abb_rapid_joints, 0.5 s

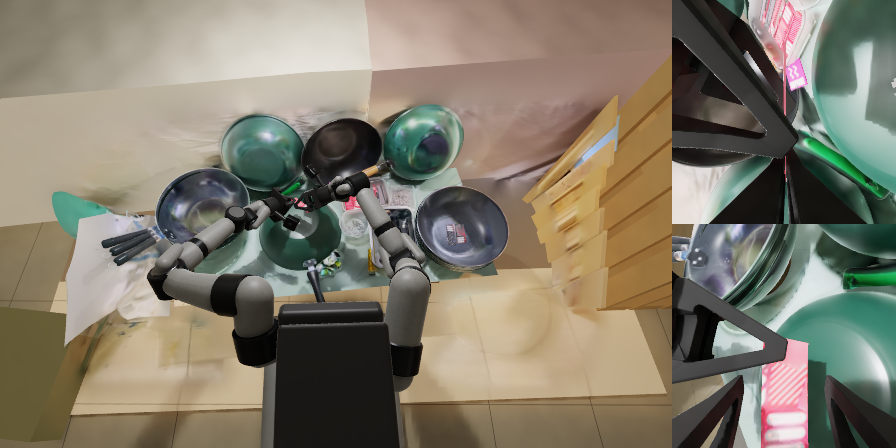R joints -27 7 -25 -88 34 69 -34, 503 90 185, 4 80 -59, 64 -48 -60, 57. L joints -43 55 -61 -95 -35 -16 -8, 514 121 189, 55 -61 -57, -39 42 -82, 1. Camera -157 -1 1313, 46 -2 -89, -2 -100 1
T_ROB_R: MoveAbsJ [-26.8,7.4,-24.7,-87.6,33.8,69.3,-33.9], vmax, fine, tool0;
T_ROB_R: g_MoveTo 56.9;
T_ROB_L: MoveAbsJ [-43.2,55.3,-60.5,-95.2,-35.3,-15.7,-8.4], vmax, fine, tool0;
T_ROB_L: g_MoveTo 0.7;

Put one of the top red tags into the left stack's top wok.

T_ROB_R: MoveAbsJ [-27.0,9.0,-23.4,-89.3,34.4,71.2,-32.8], vmax, fine, tool0;
T_ROB_R: g_MoveTo 58.3;
T_ROB_L: MoveAbsJ [-43.6,56.4,-60.6,-94.3,-34.1,-15.7,-9.1], vmax, fine, tool0;
T_ROB_L: g_MoveTo 0.0;
